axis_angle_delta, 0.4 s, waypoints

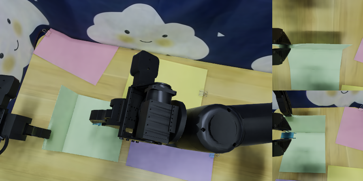R 245 142 234, -1 54 -84, 1 -84 -54, 21. L 182 314 145, 0 -16 -99, 2 -99 16, 9. Camera 174 33 793, 29 6 -96, 19 -98 0

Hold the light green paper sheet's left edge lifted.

right position: -0.1 1.6 -1.1; rotation: 0.99 -0.09 0.05 0.5; gripper: 1.9
left position: 0.1 -5.0 2.5; rotation: -1.00 -0.04 -0.08 3.6; gripper: 0.0
